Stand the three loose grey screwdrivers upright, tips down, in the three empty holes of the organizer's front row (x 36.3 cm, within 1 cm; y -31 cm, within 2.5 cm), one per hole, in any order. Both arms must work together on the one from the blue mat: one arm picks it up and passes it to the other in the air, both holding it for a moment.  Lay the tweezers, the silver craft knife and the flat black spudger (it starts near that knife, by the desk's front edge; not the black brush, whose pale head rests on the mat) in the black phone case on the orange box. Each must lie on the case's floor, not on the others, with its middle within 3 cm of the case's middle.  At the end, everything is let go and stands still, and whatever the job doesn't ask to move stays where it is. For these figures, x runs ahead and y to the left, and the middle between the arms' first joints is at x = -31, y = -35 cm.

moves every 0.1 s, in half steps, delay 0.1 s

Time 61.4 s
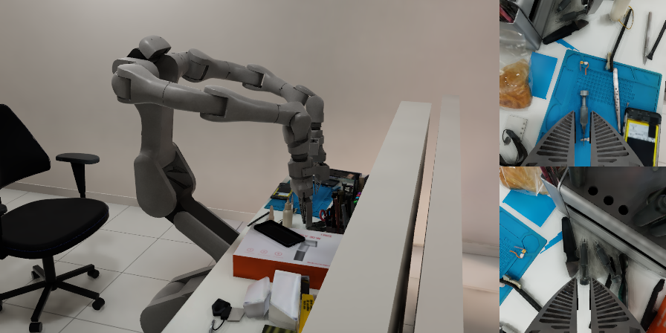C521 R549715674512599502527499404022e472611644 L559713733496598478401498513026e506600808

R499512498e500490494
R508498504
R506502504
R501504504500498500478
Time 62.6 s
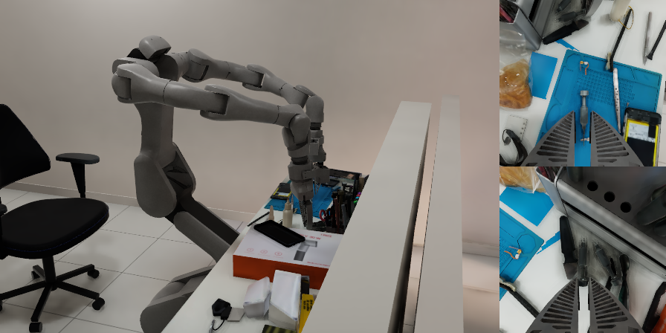C521 R549717674513599502527498404016e472610643 L559713733496598478401498513026e506600808

hold
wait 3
R500480500500492500490 L500510500500500500496
R502460499498486501490 L498518501500500500496
R514454497493474498490 L494524502
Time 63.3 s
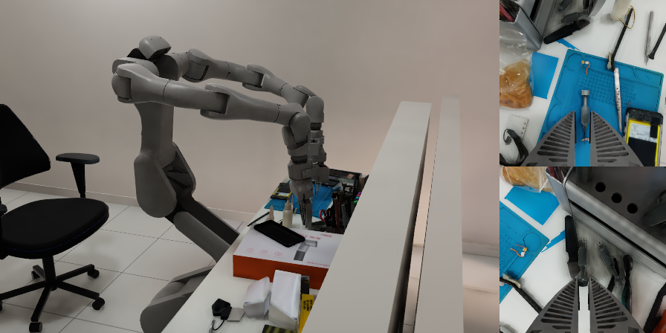C521 R549714675512599503532499405016e473608643 L560714734496598478401499512022e507601808

R519462500492464494490 L492524501
R520466503493462492490 L494520500e506496492
R524466502494464489490 L496518499e507492491
R525468499493464487490e496450470 L510502499
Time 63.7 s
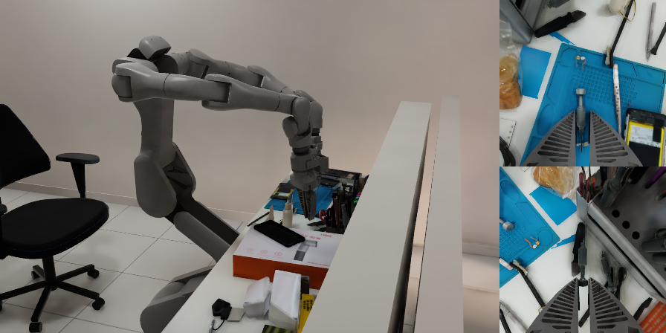C521 R551708675516599502555493417016e474601642 L558719734495598479401498513022e507601808

R523470500495464485490e490450461 L506502498
R526466501496464482490 L499502498500500500478
R520470497496464482490 L497502499501502502478
R516474496496466482490 L497502499501500502488
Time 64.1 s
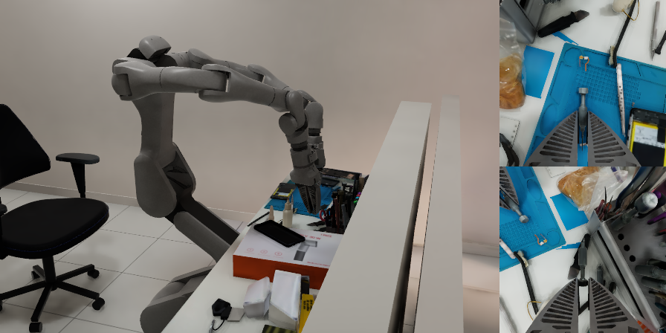C521 R555704675525597504574483435016e472593635 L559718734495598478401498513014e507601807

R514474497496466482490 L499502498500500500488
R514474497495466480490 L498502501502500499488
R513474500495466480490 Le503488497
R511476500496466482490 Le505488496
